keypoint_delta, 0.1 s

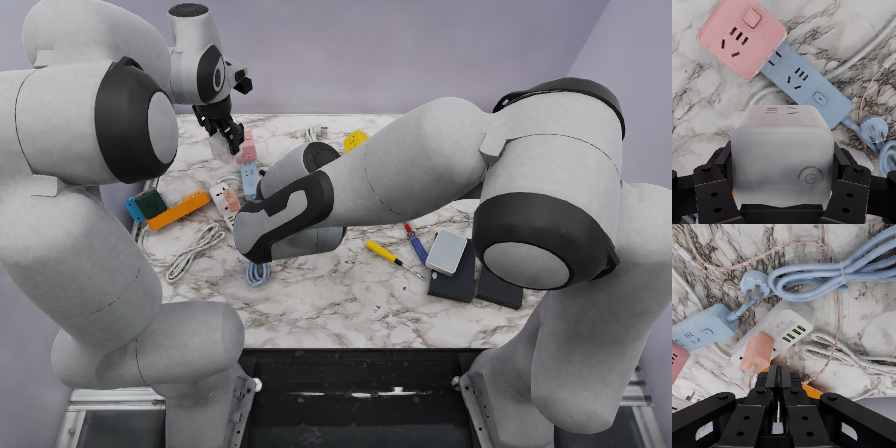R -172 783 515, -47 83 31, -35 14 -93, 1. L -265 780 687, -2 100 -6, 81 -2 -58, 55. Camera 949, 0 86 51, 100 0 0

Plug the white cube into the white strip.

R499497496501502495504501504 L490495493474499495521499507
